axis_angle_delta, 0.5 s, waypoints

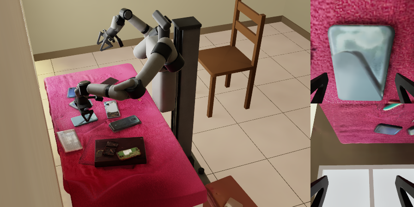R 299 -381 224, 71 0 -71, 0 100 1, 89. L 490 17 33, 1 -1 -100, -14 99 -1, 89. Base. Camera 672 1726 1330, -26 -76 -59, -95 33 0

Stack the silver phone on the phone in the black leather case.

right position: 0.0 0.0 0.0; rotation: 0.72 0.06 -0.69 0.1
left position: 0.2 0.4 -1.4; rotation: 0.60 -0.79 0.11 0.3; gripper: 9.0
base: 0.0 0.0 0.1
